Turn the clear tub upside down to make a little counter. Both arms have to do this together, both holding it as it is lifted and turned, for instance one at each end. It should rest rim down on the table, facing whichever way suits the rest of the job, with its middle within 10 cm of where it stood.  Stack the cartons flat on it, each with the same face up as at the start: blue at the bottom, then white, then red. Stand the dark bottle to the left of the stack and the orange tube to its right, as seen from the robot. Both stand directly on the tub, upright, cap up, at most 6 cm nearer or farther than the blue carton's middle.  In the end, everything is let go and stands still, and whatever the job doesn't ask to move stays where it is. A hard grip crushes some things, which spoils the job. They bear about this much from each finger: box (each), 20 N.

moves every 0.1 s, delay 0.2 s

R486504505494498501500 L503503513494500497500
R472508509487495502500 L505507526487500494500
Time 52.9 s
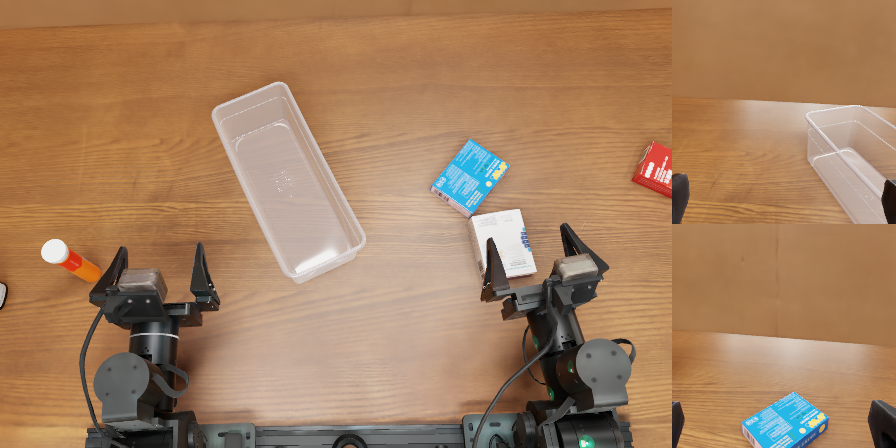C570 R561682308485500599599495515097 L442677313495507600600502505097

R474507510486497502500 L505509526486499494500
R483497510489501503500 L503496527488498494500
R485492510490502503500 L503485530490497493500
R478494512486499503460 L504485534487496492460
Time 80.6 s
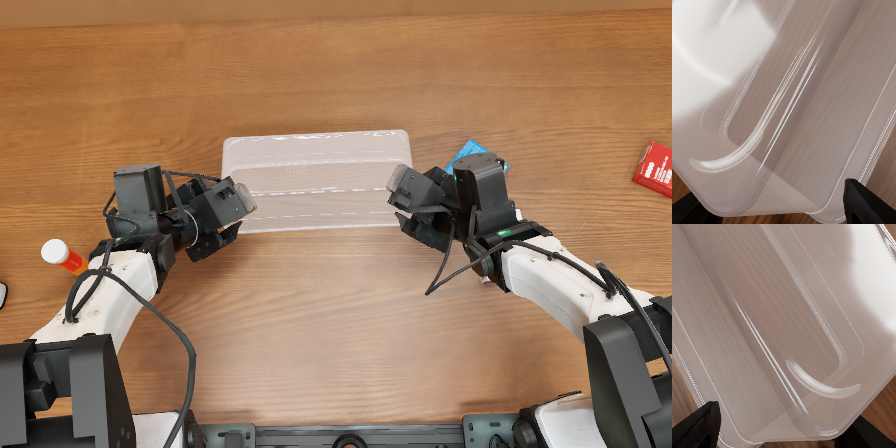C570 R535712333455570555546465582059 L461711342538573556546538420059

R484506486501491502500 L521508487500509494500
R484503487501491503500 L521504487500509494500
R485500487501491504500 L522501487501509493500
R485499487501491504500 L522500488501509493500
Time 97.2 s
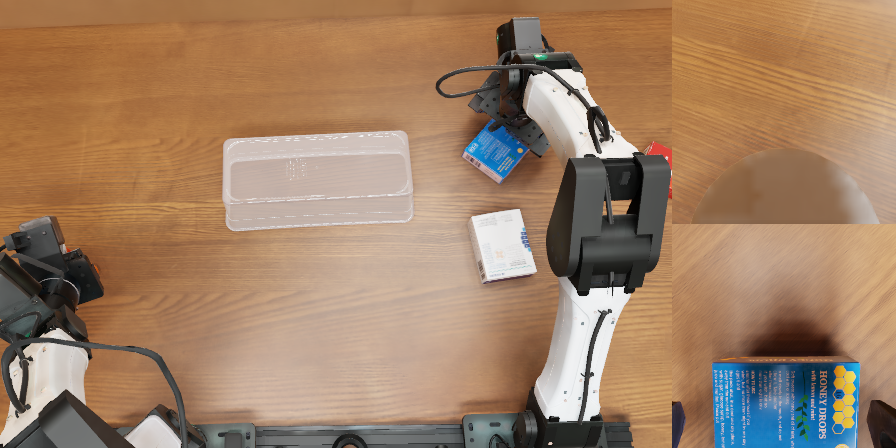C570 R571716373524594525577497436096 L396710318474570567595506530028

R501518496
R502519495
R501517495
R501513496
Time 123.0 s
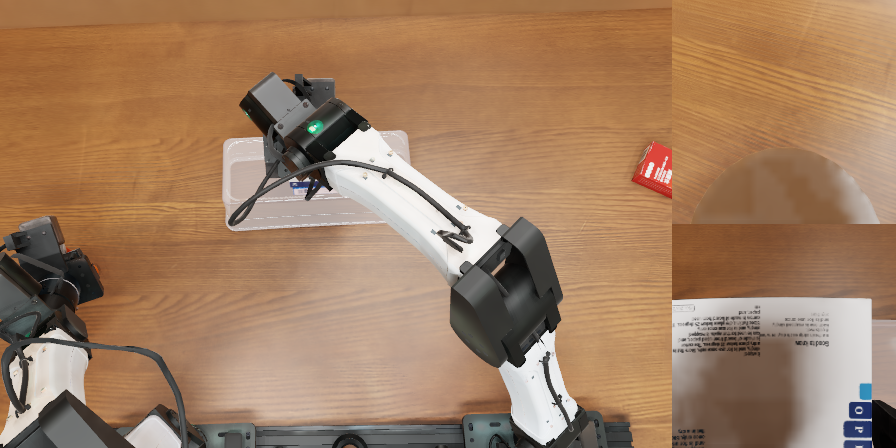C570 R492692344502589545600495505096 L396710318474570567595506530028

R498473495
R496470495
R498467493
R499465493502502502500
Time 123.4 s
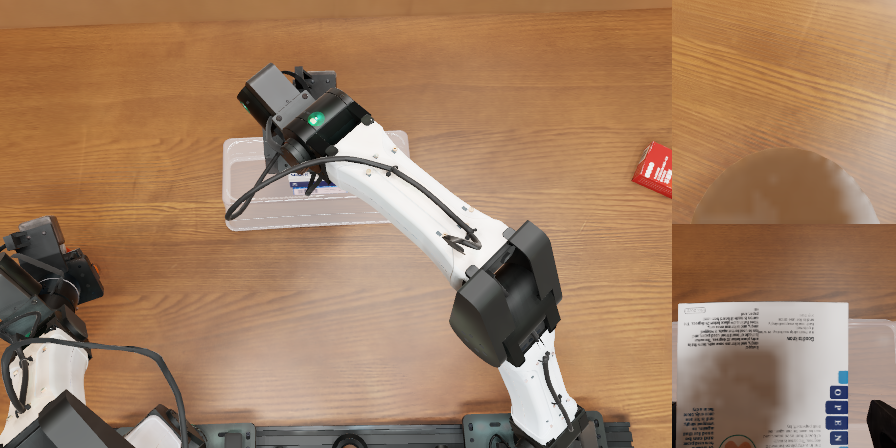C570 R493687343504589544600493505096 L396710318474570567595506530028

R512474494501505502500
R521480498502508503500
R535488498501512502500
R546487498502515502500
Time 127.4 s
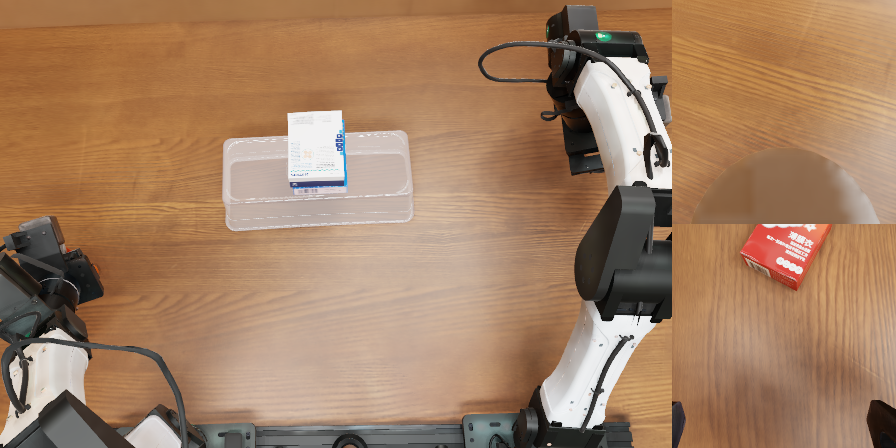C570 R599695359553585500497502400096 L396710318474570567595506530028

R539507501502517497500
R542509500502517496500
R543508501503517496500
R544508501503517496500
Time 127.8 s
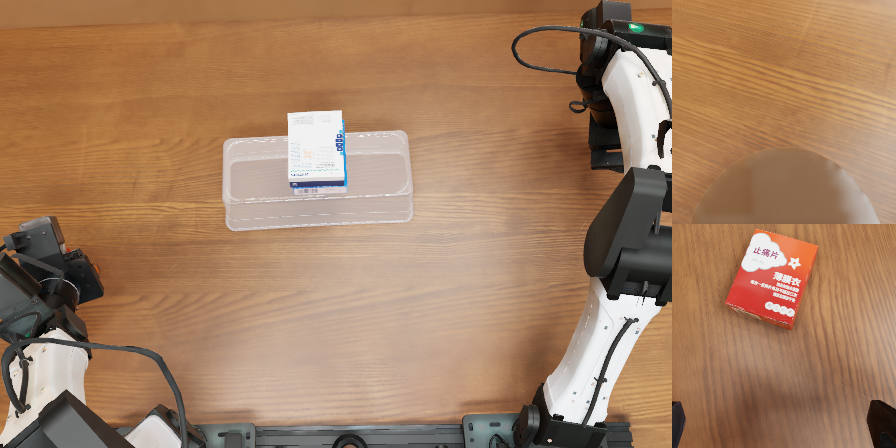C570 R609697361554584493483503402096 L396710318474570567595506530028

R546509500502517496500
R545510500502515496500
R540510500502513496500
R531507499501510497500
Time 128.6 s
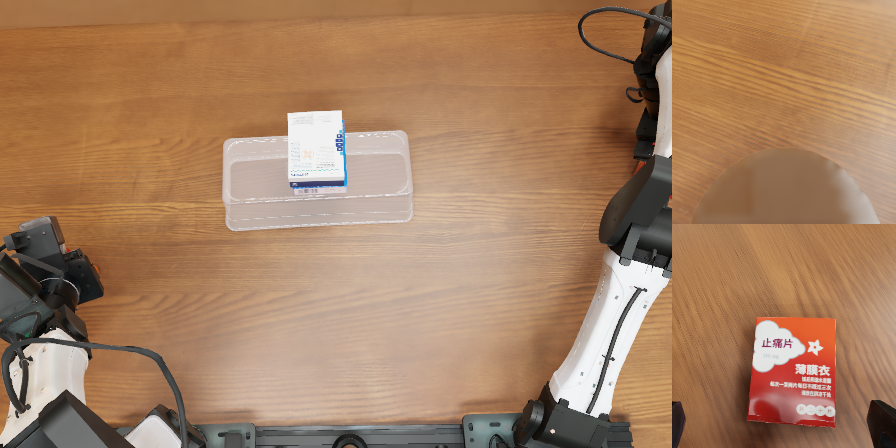C570 R634703365555581481457508410096 L396710318474570567595506530028

R516506497500505498500
R513505497500504498500
R510506497500503499500
R507508496
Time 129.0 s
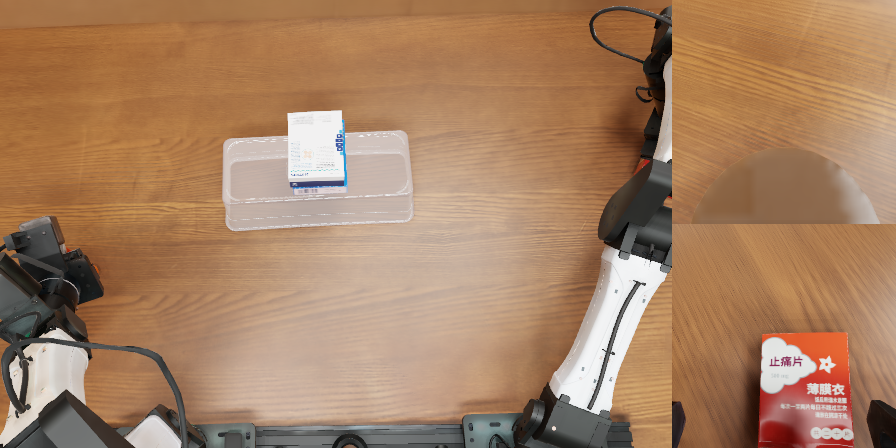C570 R639705365555581479453509412096 L396710318474570567595506530028

R506510496
R505510495
R504508494
R504504495
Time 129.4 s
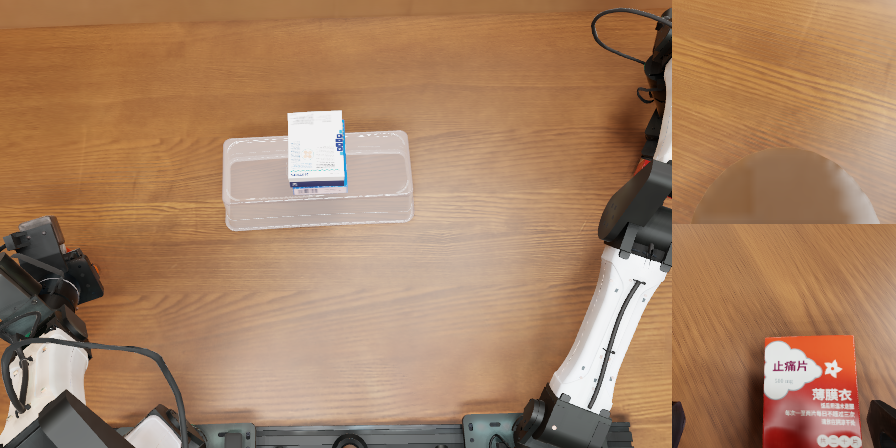C570 R640707365555581479453509412096 L396710318474570567595506530028

R505502495
R505502496
R505502496
R504501496
R502501497
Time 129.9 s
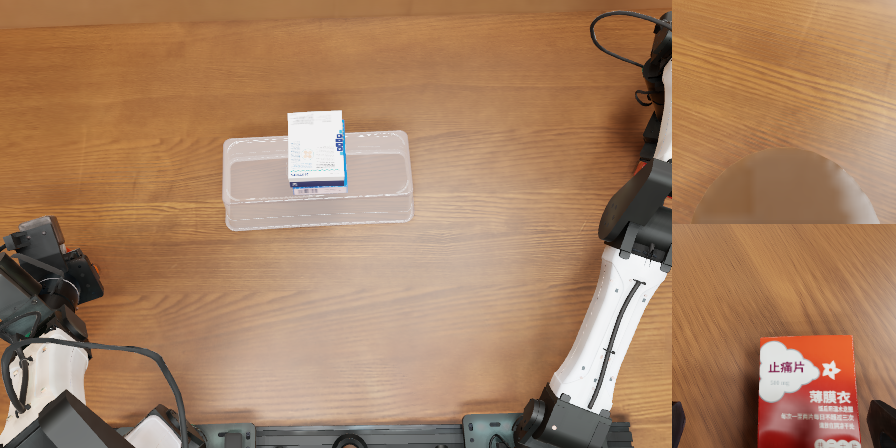C570 R640708365555581478452508413096 L396710318474570567595506530028

hold
R500496501
R500494501
R500494502
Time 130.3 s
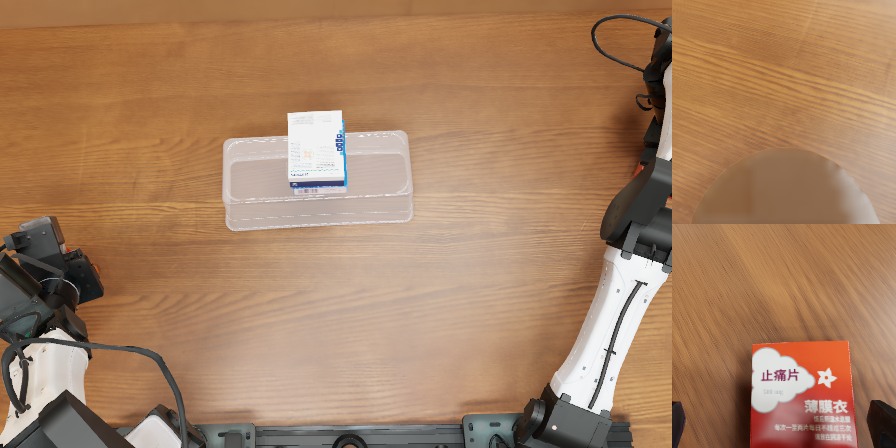C570 R641710364554580476451507413096 L396710318474570567595506530028

R500495501
R500495502
R500495501
R500495502
R500495501
R500495502
R500496501
R500496501
R500497501
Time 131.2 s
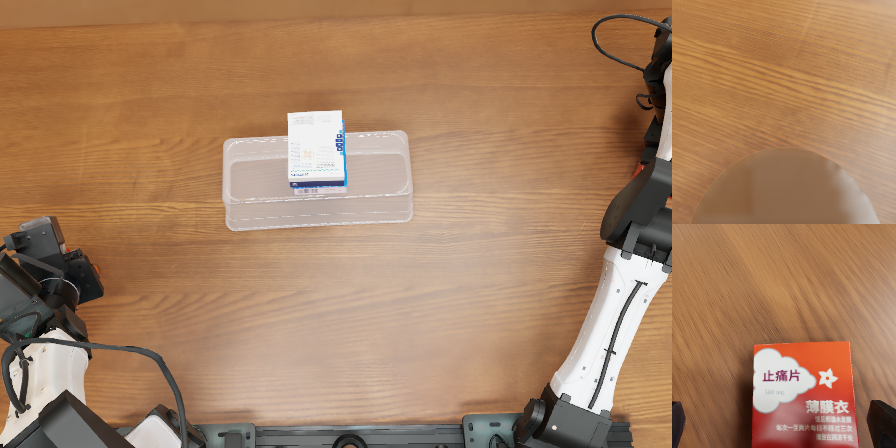C570 R641709364555580476451507413096 L396710318474570567595506530028

R500497501
R500497500
R500497501
R500498501
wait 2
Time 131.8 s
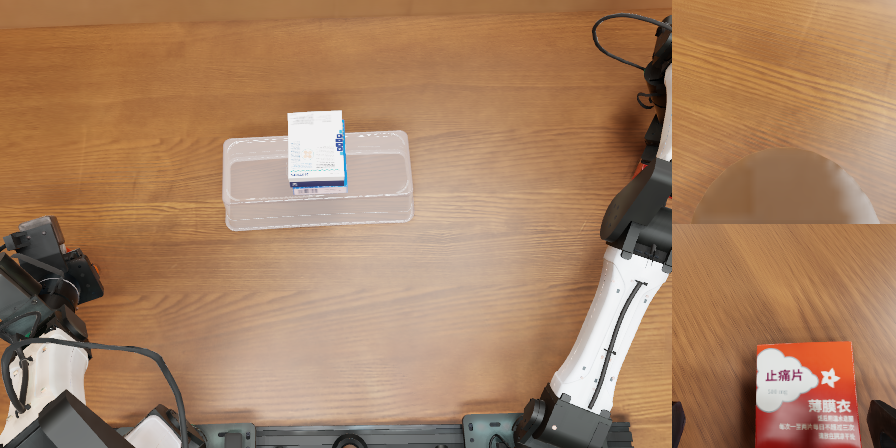C570 R641709364555580477451508413096 L396710318474570567595506530028

hold
R500511493497500502500
R500520488495500503500
R499523485493500504500
R500525487494500503500
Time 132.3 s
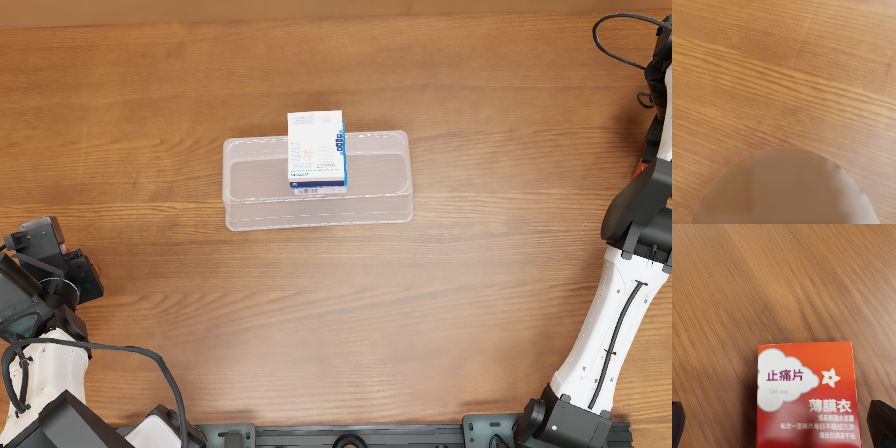C570 R641710364555580477451508413096 L396710318474570567595506530028

R500525492496500503500
R500523494497499502500
R500520495497499502500
R499519493496499503500
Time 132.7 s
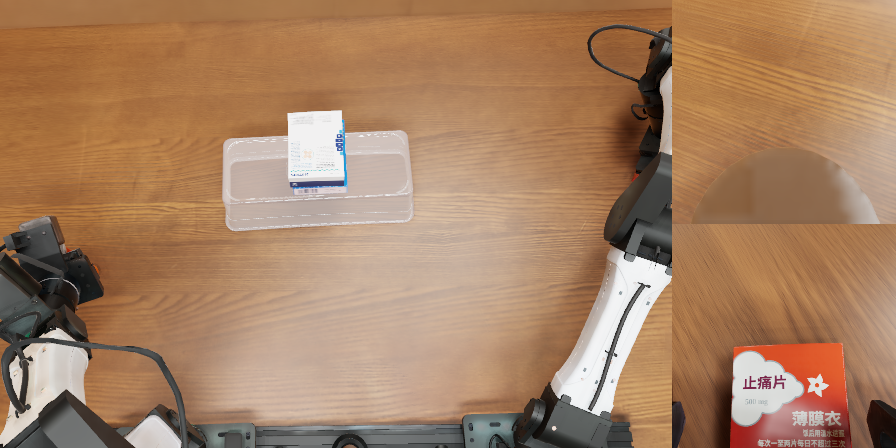C570 R641715362554580474451505413096 L396710318474570567595506530028

R500517494497499502500
R500519494497500502500
R499518493496500503500
R500517494496500503500
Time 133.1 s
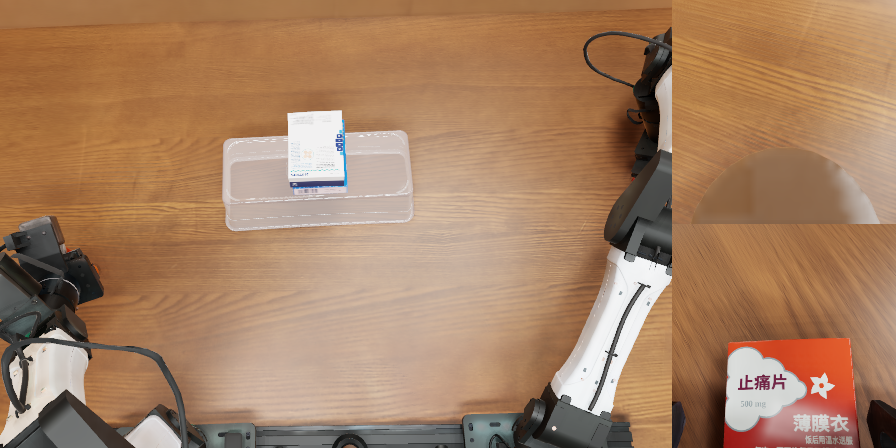C570 R641719362554580474451505413096 L396710318474570567595506530028

R500517494497500502500
R500517494497500502500
R499517493496500503500
R499514493496500503500
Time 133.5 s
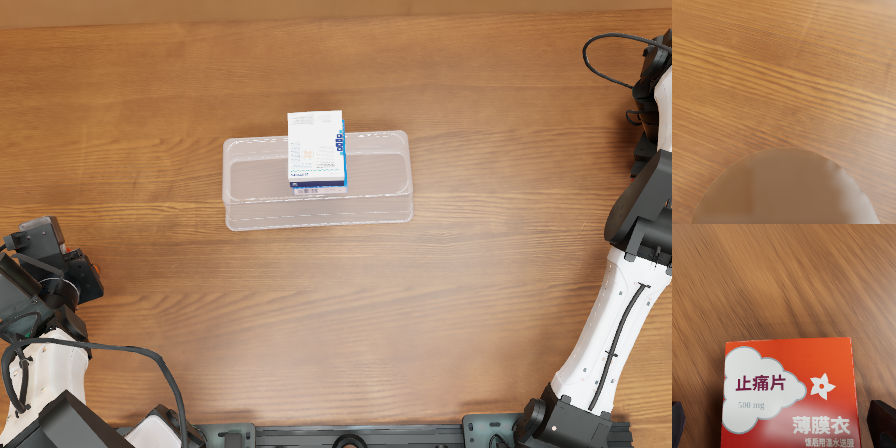C570 R641719362554580475451506413096 L396710318474570567595506530028

R499514493496500503495
R499514495497500502495
R498514495496499502495
R498512496497499502495
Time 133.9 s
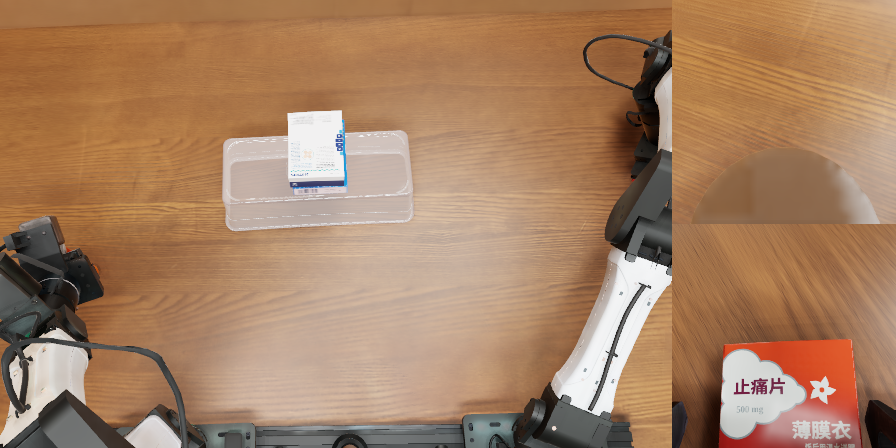C570 R641720361554580474450505413091 L396710318474570567595506530028

R498510498498499502495
R499509499498500502495
R499507499499500501495
R500505501500500500495
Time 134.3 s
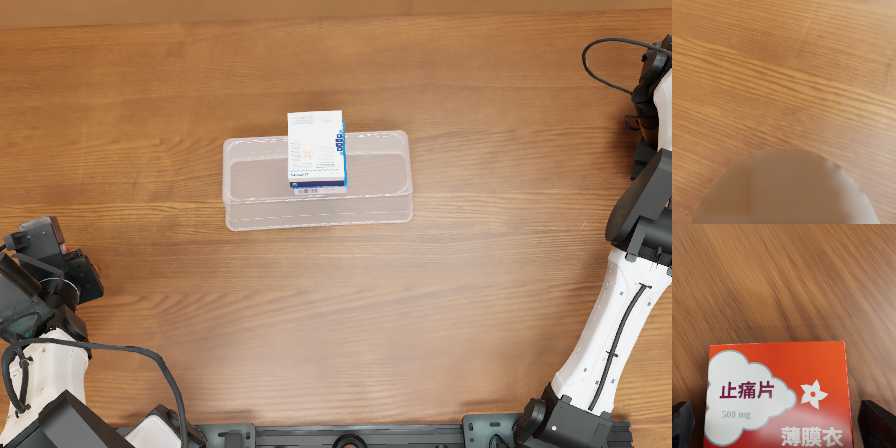C570 R641721360553580473451503413085 L396710318474570567595506530028

R500500500500500500495
R500499501500500500495
R500499501500500500495
R500499501501500500495
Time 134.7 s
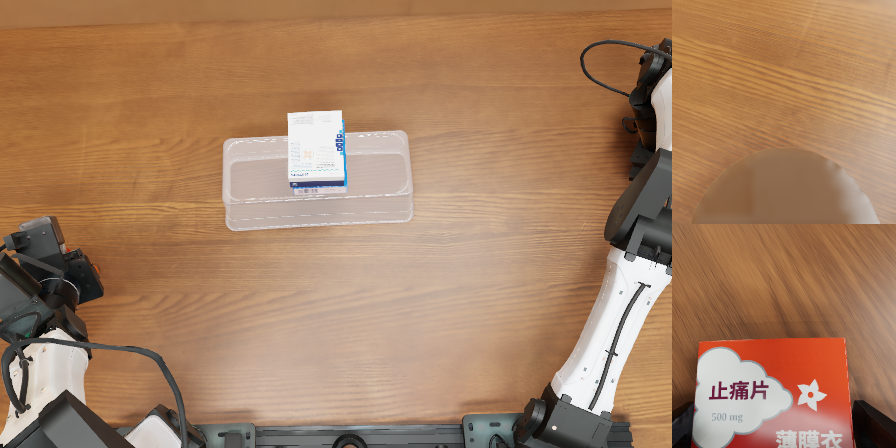C570 R641723360552581472451501413078 L396710318474570567595506530028

R501499502501500500495
R500499501500500500495
R500499501500500500495
R501499502
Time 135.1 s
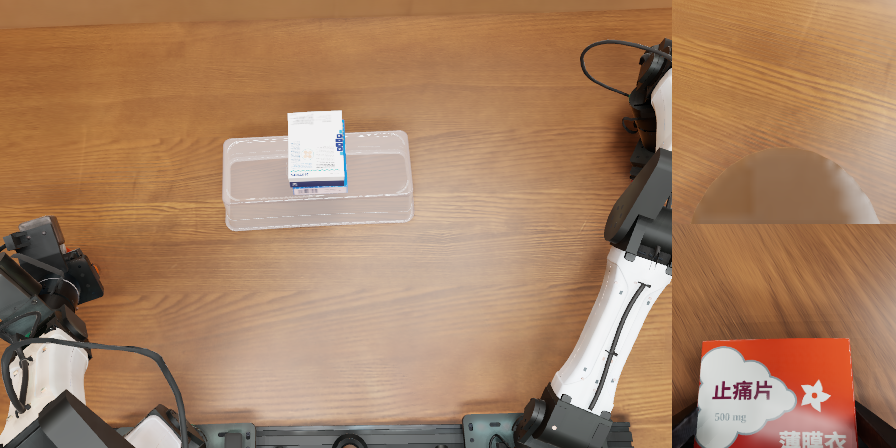C570 R641723360552581472451501413071 L396710318474570567595506530028

hold
hold
hold
hold
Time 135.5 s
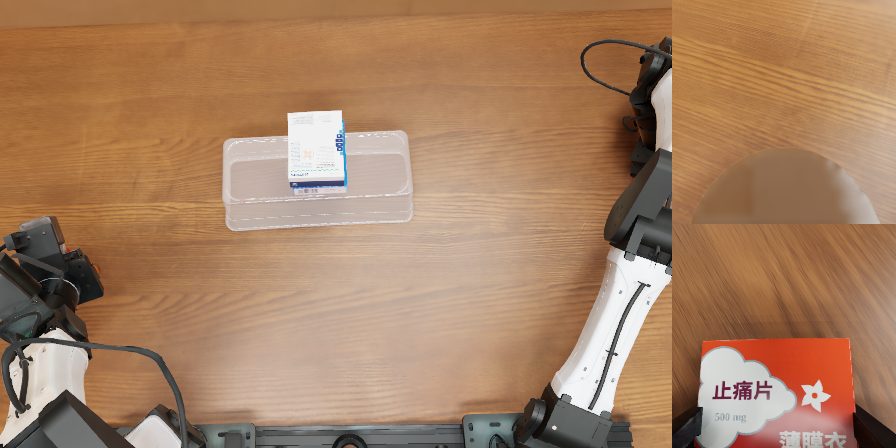C570 R641723361552581473451502413067 L396710318474570567595506530028

hold
hold
hold
R500492499500500500495
R500484499500500500495
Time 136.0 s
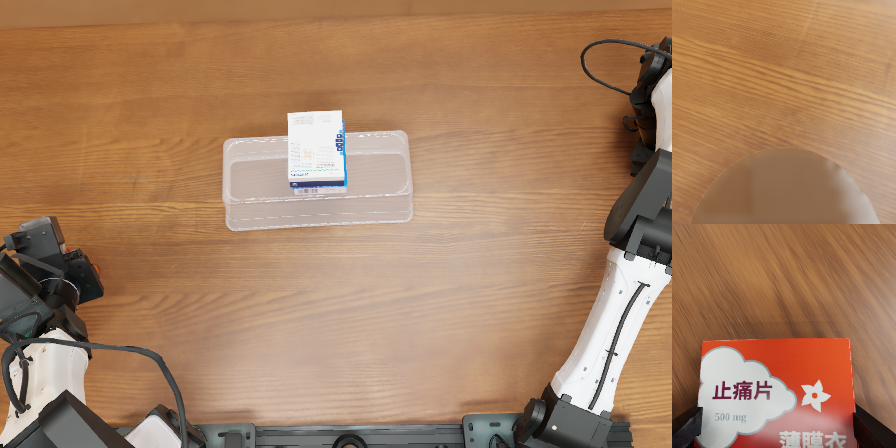C570 R641723361552581473451502413067 L396710318474570567595506530028

R499473501501498500500
R499464503502497499500
R492447503503491500500
R487429506505486500508
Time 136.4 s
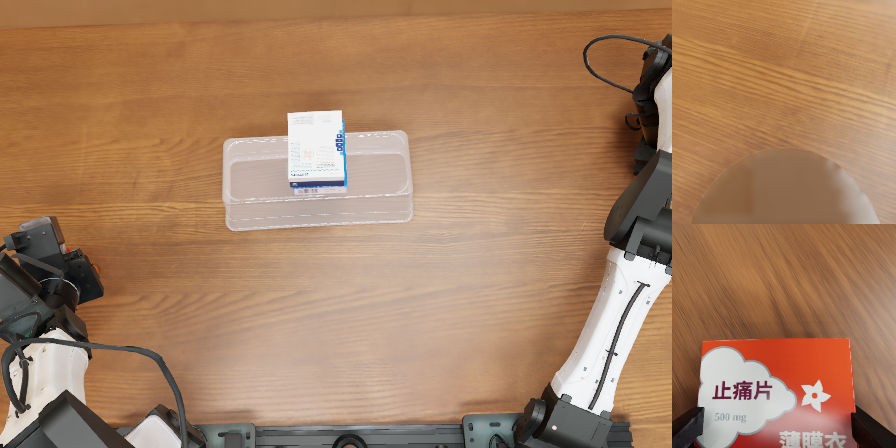C570 R640721360551581470452499412066 L396710318474570567595506530028

R479423506505483501500
R474428505505483500500
R462448504502482501500
R454464502500481502500
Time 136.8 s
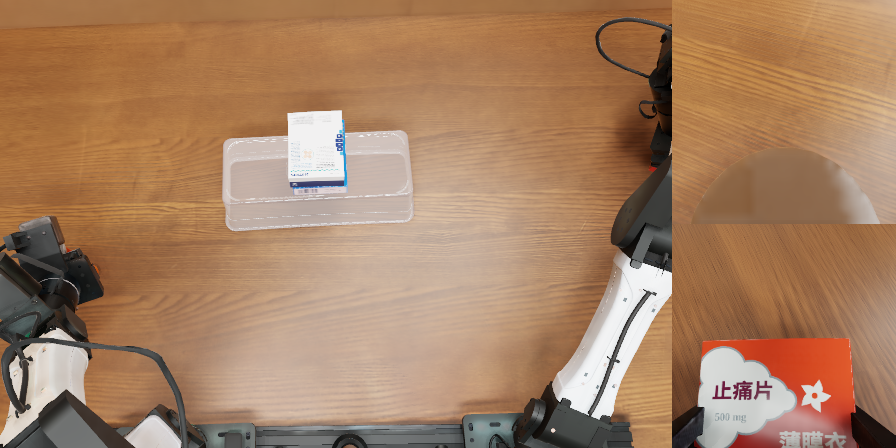C570 R638705359553581477461500408066 L396710318474570567595506530028

R452470501500481503500
R466474502502487502500
R467473502504487501500
R463475501504486501500
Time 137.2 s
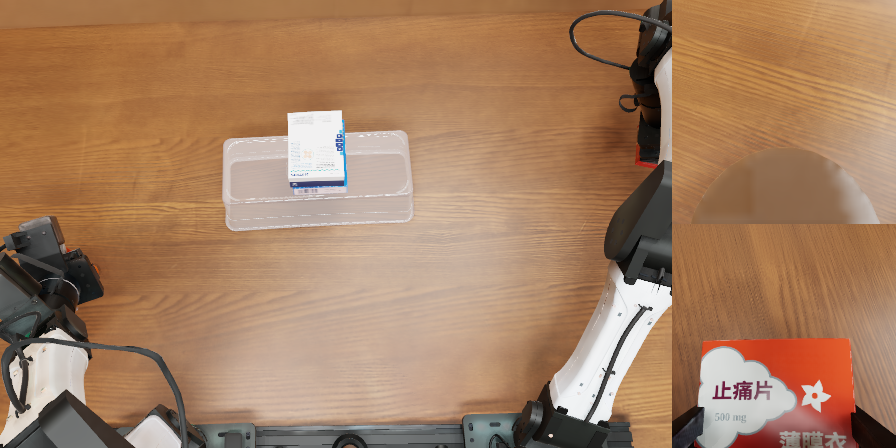C570 R625696358554583485478496402066 L396710318474570567595506530028

R458476500503484501500
R453474502504482501500
R453475500504481501500
R456477499503482502500
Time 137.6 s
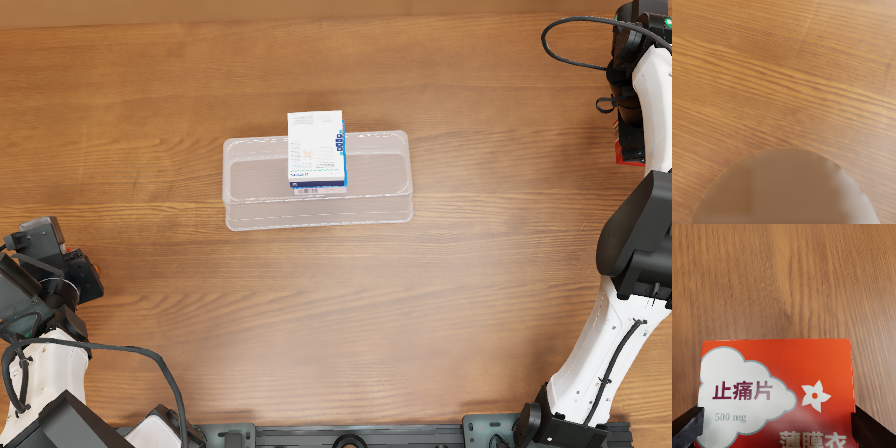C570 R614693358555583492492496400066 L396710318474570567595506530028

R455479498503481502500
R454480499503481502500
R461482498503483501500
R460482499504483501500
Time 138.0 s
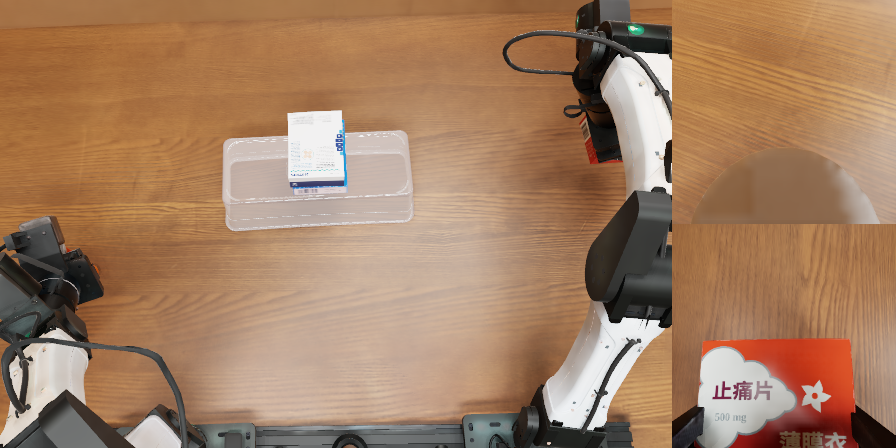C570 R600689357554584502511496401066 L396710318474570567595506530028

R458483497503481501500
R461484497503483501500
R459484497503482502500
R458484497503481502500
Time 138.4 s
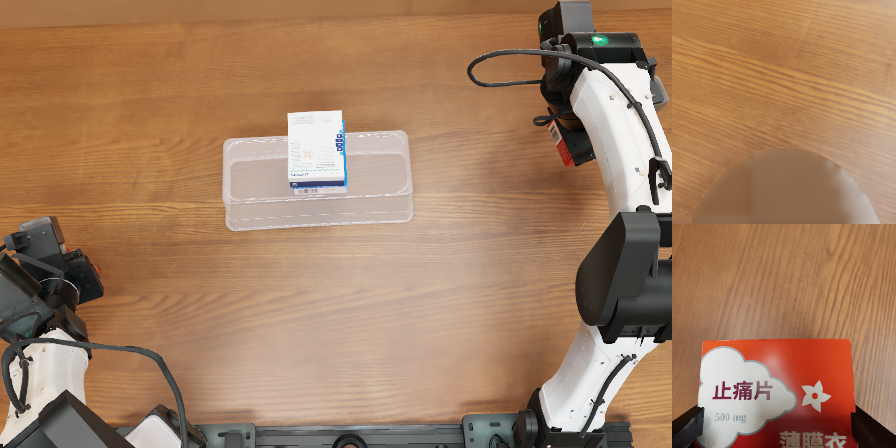C570 R585687356551585513531496405066 L396710318474570567595506530028

R462485496503483502500
R459485496503482502500
R457485496503481501500
R461486496503483501500
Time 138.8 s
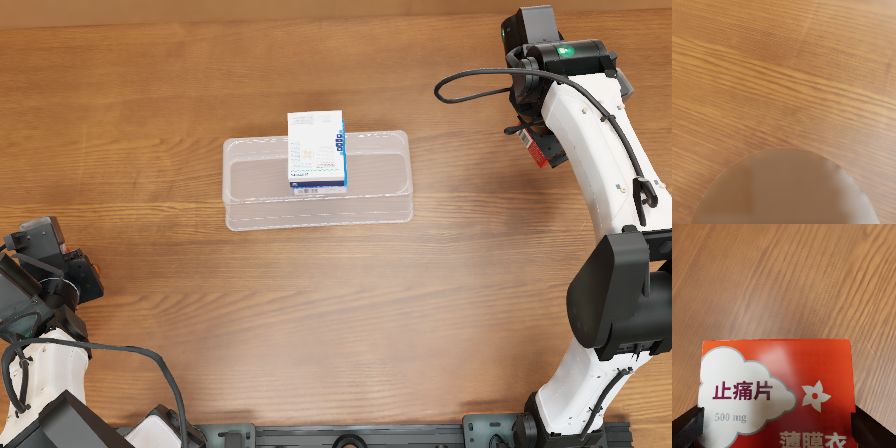C570 R575685355548585520545496411066 L396710318474570567595506530028

R459486495504482502500
R458486495504481502500
R463486494503483502500
R460486494503482501500
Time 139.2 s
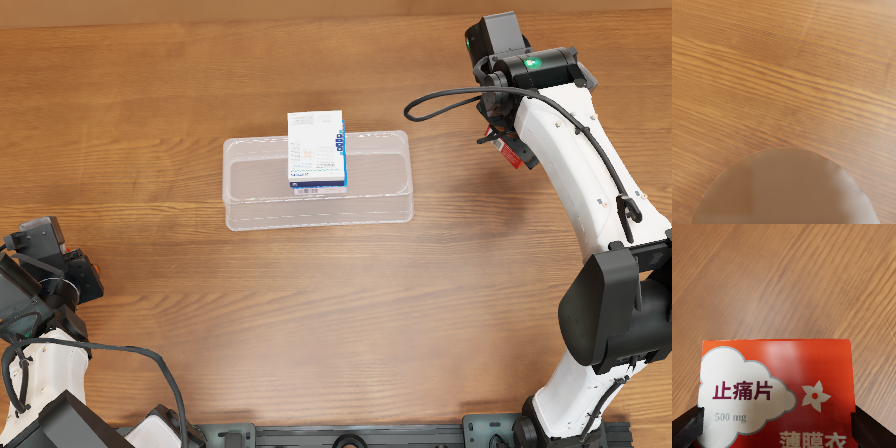C570 R562684354542586530562497422066 L396710318474570567595506530028

R458486495503481501500
R461487495503482502500
R460486494504482502500
R458485494504481502500
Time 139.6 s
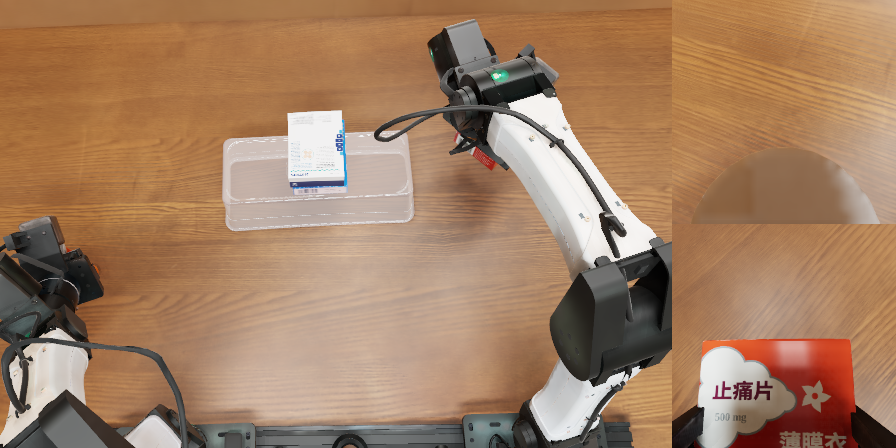C570 R551683352537586536574496433066 L396710318474570567595506530028

R462485493504483502500
R460485494503483502500
R458484495504482502500
R456483496505482502500
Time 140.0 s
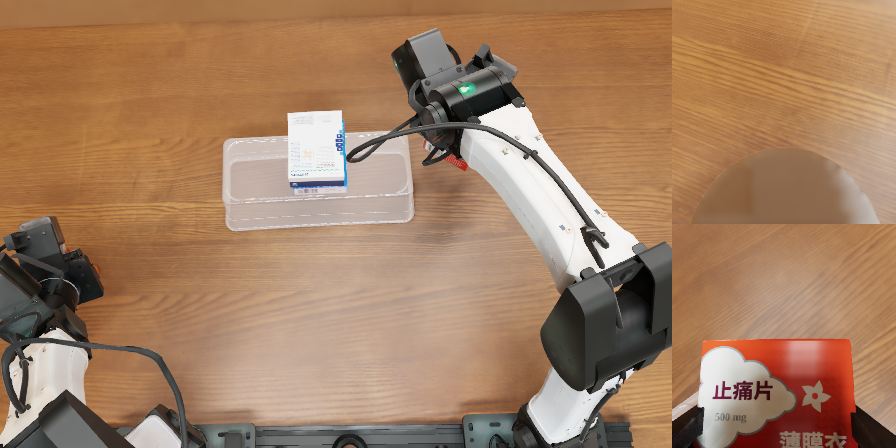C570 R539682351530586542585496448066 L396710318474570567595506530028

R452481498505481503500
R451480499505481503500
R453483500505482503500
R452488499503483502500
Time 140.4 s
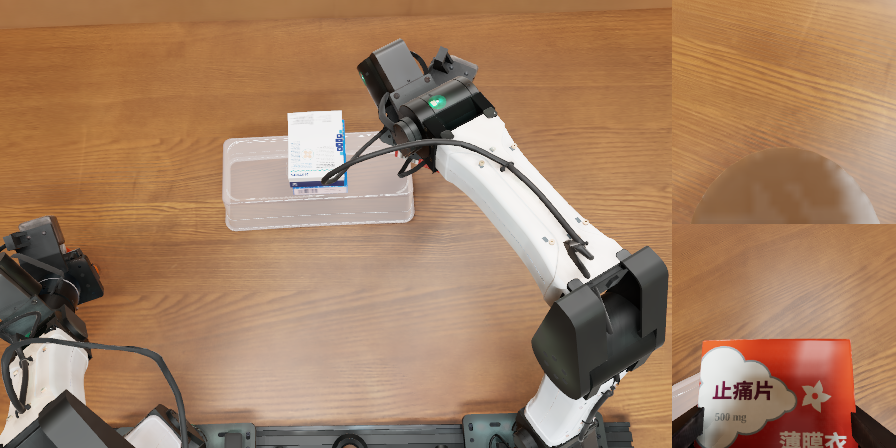C570 R527680348522585549593497464066 L396710318474570567595506530028

R451493498502483501500
R448493498502482501500
R462494497502487501500
R462492497502487502500
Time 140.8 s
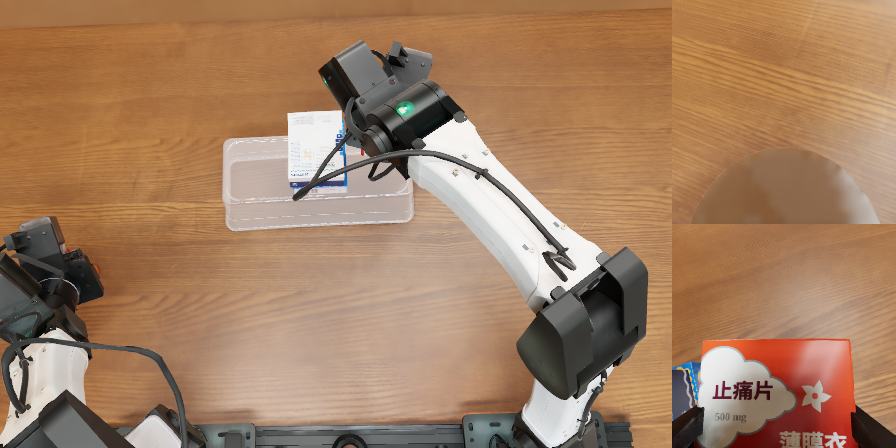C570 R514678348513584553598497480066 L396710318474570567595506530028

R458490498502487502500
R450490497503485502500
R462493495501488501500
R466495494501490501500
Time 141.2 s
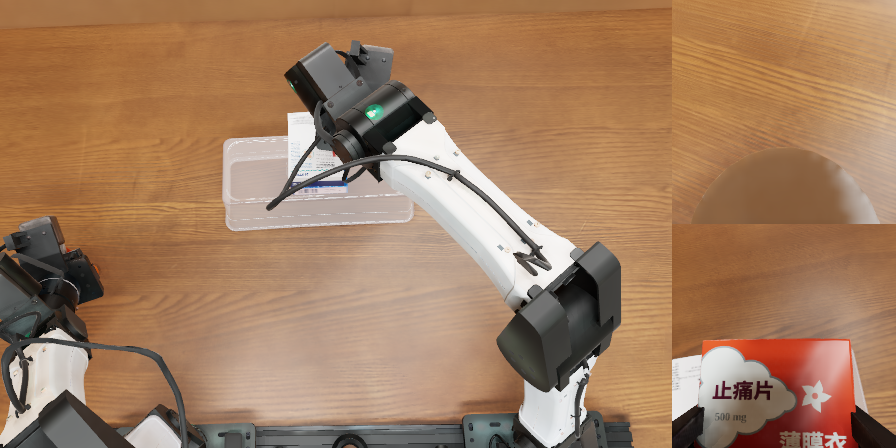C570 R505676348507583556600498491066 L396710318474570567595506530028

R467494496501491501500
R470494495501492501500
R479504494501493501500
R488510495500495501500
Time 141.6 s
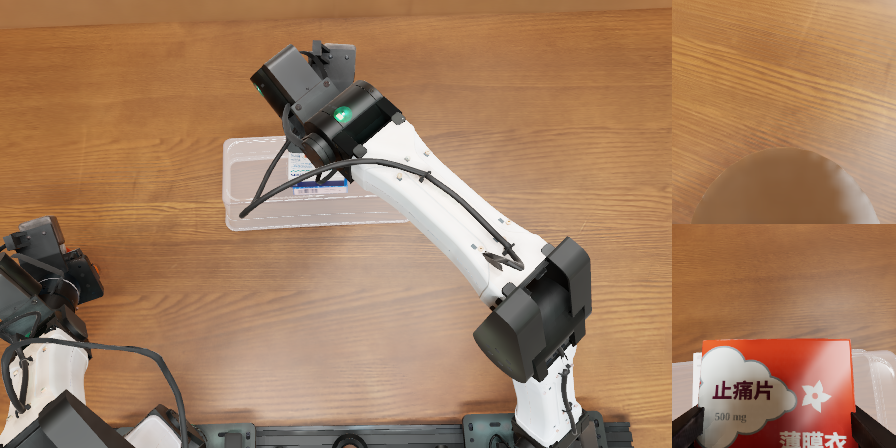C570 R496676348502582557600498500066 L396710318474570567595506530028

R492511495500497501500
R494512493
R494511493
R495511493
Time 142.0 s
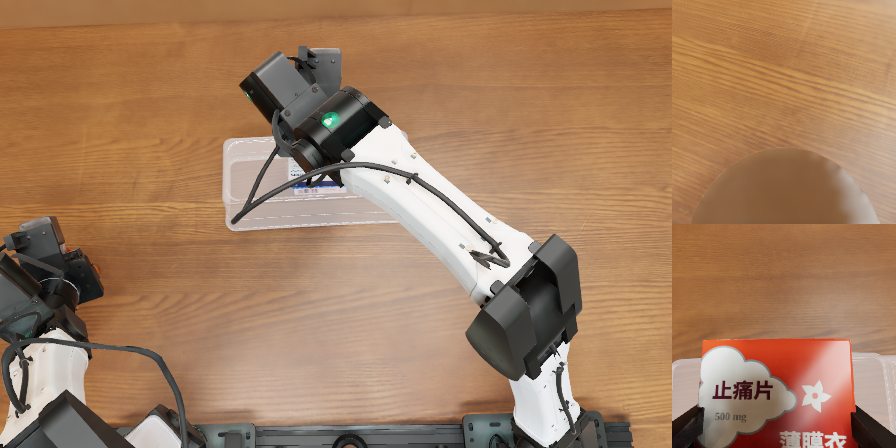C570 R493678348500582558600497503066 L396710318474570567595506530028

R495507493
R495505493
R494505493500498502500
R495506492
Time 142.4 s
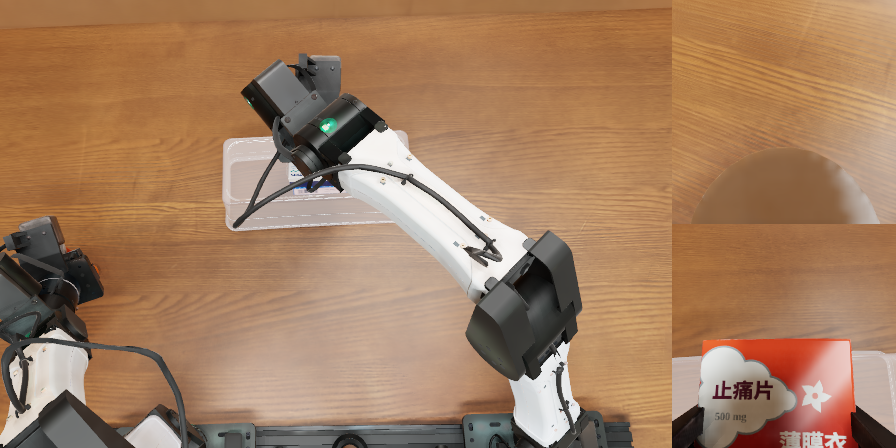C570 R493682348501582557600497503066 L396710318474570567595506530028

R495505493500498502500
R495503492
R495500492
R495500492
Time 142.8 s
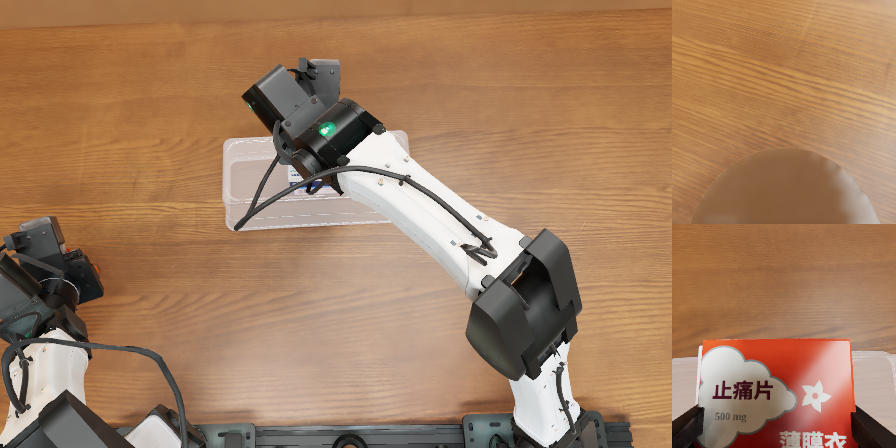C570 R493684348501582557600497503066 L396710318474570567595506530028

R495499492
R495499492
R495499492
R496499492
R496499492
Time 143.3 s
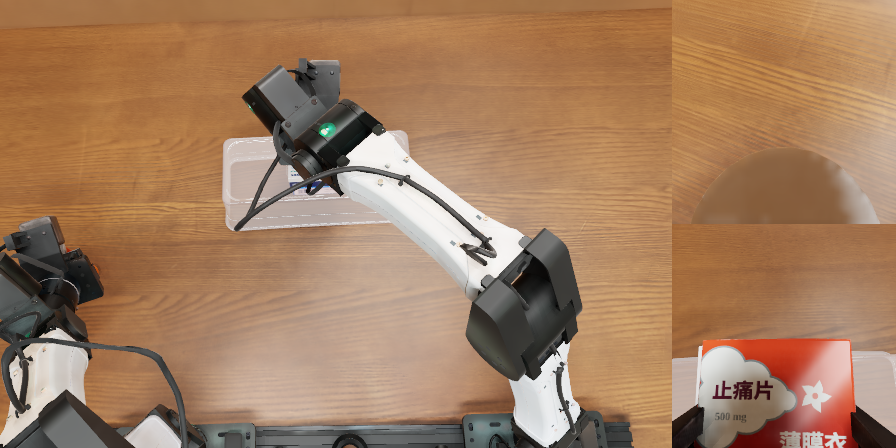C570 R493684348500582558600497503066 L396710318474570567595506530028

R496499493
R497500495
R499500498
hold
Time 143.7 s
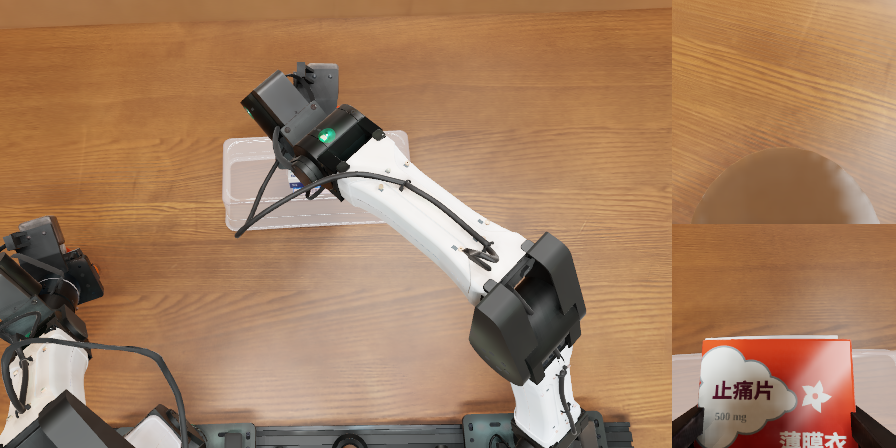C570 R492684347499582558600498504066 L396710318474570567595506530028

hold
R500499499500499501528 L500492500
R500499499500500500528 L500484500
R500497501501500500513 L499469502
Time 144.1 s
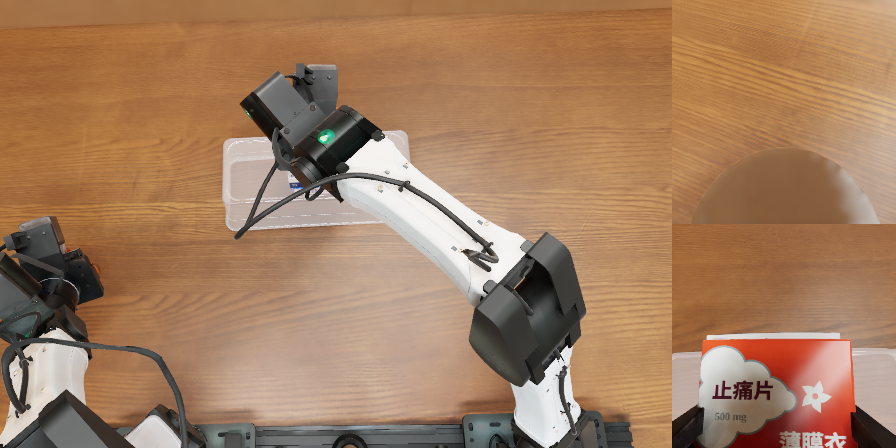C570 R492684346499582557600498505073 L397711318475570567595506530028

R502493505 L496456506504500502500
R503487506 L496446509506500504500
R503481506 L498443510506500503500
R502475506503501501500 L501444509505500502500
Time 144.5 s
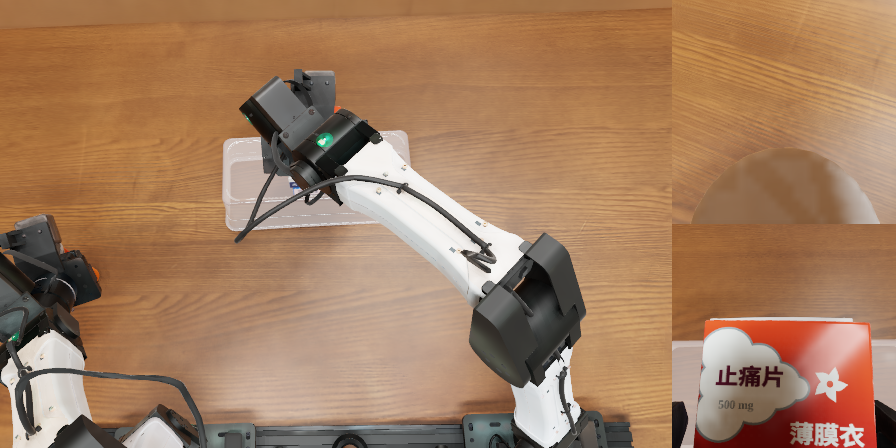C570 R491686344498583555600498506093 L398703317476572565595505530028

R501477507503501501500 L500455509505500502500
R501478506503501501500 L500456508505499502500
R501477506 L503455506504499501500
R501476506 L503447507504499501500
